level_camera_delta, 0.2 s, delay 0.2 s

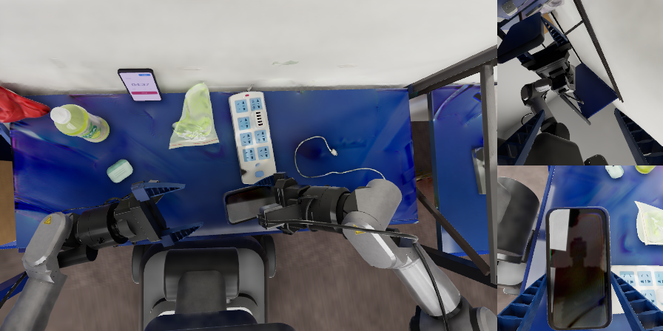R 121 755 -60, -59 81 1, -19 -14 97, 78. L -47 646 -63, 94 -25 24, -34 -47 82, 94. Camera 870, 12 99 3, 99 -12 0

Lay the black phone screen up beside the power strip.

R540571466487524472459 L500500500500500500502
